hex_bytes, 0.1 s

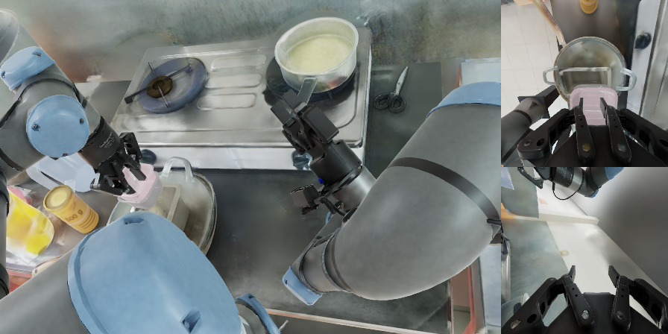R -84 497 486, -50 -62 61, 41 -79 -46, 69. L -413 610 442, 7 99 -8, 27 6 96, 36. Camera 843, -22 79 57, 96 27 0

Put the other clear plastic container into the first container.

8008008008008008003518227E08147F081F7EB948
